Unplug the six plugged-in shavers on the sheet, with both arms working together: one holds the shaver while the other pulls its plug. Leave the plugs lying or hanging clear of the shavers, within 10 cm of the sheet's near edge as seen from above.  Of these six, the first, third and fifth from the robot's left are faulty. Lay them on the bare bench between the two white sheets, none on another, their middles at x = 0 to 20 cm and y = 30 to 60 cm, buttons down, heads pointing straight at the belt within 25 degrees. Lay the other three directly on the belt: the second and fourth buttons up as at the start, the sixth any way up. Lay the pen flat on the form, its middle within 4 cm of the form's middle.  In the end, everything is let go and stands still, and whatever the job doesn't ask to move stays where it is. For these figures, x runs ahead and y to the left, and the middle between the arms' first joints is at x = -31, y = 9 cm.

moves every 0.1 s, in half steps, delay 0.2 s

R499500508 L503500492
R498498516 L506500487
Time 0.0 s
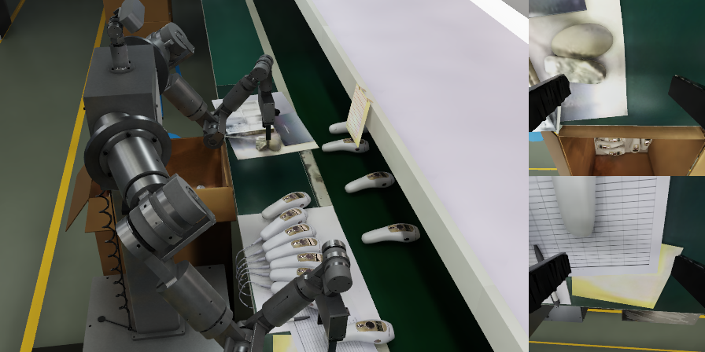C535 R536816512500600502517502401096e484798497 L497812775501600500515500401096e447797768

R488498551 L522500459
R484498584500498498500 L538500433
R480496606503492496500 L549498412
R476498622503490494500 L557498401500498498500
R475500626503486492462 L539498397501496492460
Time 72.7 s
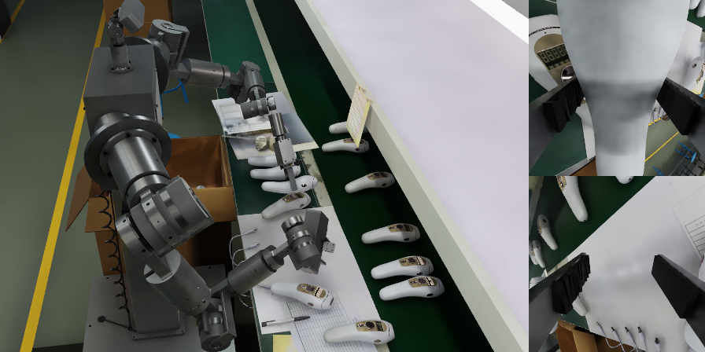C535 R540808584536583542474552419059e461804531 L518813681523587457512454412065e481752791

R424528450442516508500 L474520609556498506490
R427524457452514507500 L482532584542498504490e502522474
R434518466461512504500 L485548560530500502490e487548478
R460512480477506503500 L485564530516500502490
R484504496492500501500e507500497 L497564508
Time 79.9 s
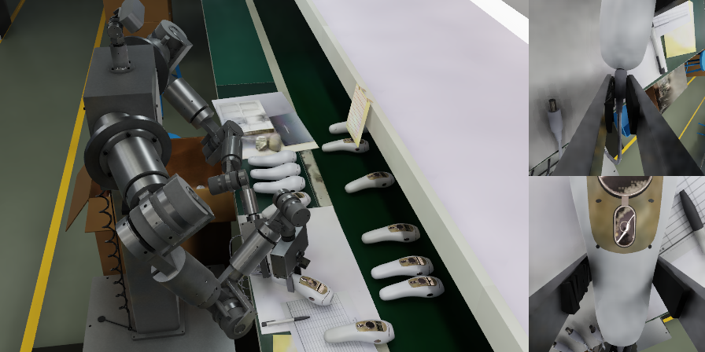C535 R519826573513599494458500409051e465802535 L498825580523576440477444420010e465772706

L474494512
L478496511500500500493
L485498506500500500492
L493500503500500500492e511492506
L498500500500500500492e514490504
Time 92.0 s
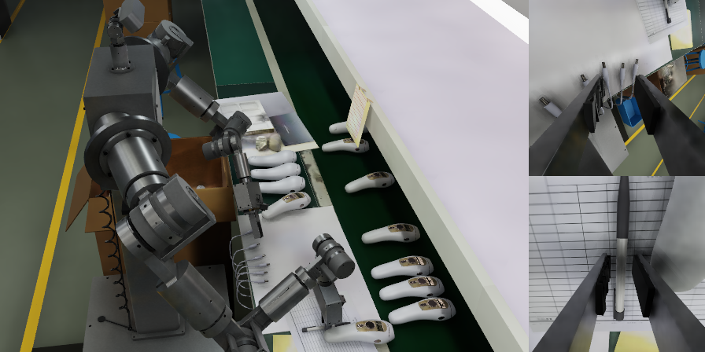C535 R540834540508600501520500402021e482800498 L491813613524576440477444420028e472779736

R502446500
R502442516
R500444530
R497462534500500500519
R497480532500500500519
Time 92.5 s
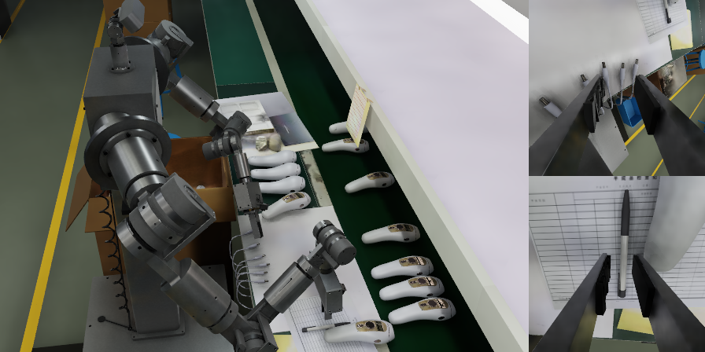C535 R540821543508600501520500402021e487797501 L491813613524576440477444420028e472779736

R499492518
R501498506
hold
hold
hold
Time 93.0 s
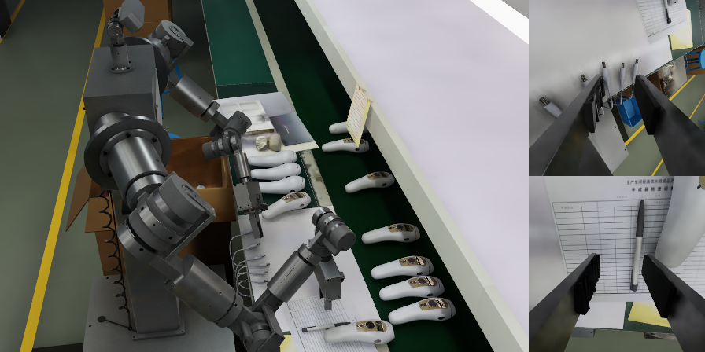C535 R539819548508600501520500402039e490796506 L491813613524576440477444420028e472779736

hold
hold
hold
hold
hold
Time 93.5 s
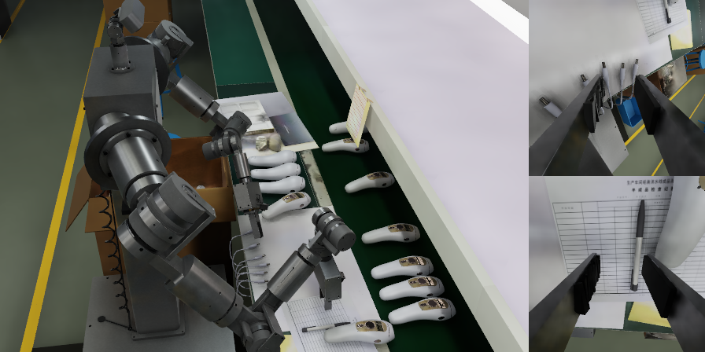C535 R539819548508600501520500402039e490796506 L491813613524576440477444420028e472779736

hold
hold
hold
hold
hold
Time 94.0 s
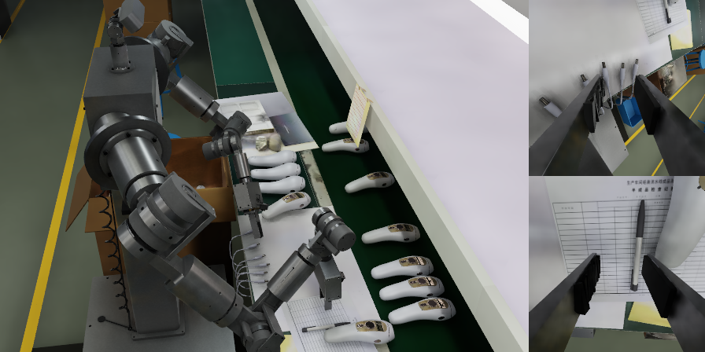C535 R539819548508600501520500402039e490796506 L491813613524576440477444420028e472779736

done
